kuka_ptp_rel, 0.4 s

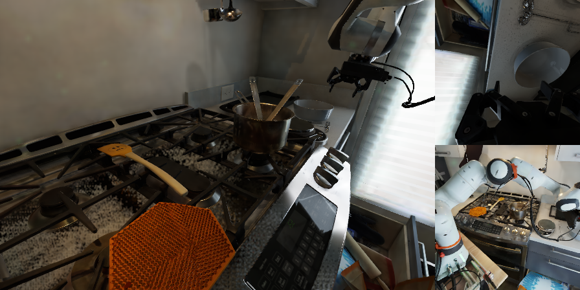R joints -14 55 -34 -76 45 146 -7, 656 -530 138, 33 -28 -90, 80 58 12, 89. Camera 173 402 326, 75 -48 -45, -53 -85 4

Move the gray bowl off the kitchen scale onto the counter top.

PTP_REL {A1 -0.04, A2 -0.05, A3 0.11, A4 -0.05, A5 -0.11, A6 0.08, A7 0.05}
